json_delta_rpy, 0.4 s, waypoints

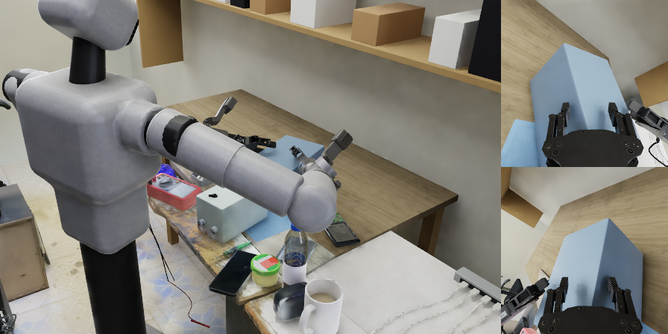R 529 -237 157, 77 56 -31, 23 -69 -69, 58. L 531 -114 156, 73 -60 -32, -28 -69 66, 58. Camera -657 -843 831, 74 49 -47, 56 -83 1

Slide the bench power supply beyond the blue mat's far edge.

{"right": {"position": {"x": 22.6, "y": -1.1, "z": 5.0}, "rotation": {"roll": 0.7, "pitch": -1.1, "yaw": -3.9}, "grip": 0.77}, "left": {"position": {"x": 35.1, "y": -27.8, "z": 5.2}, "rotation": {"roll": -2.9, "pitch": 2.8, "yaw": -2.4}, "grip": 0.77}}
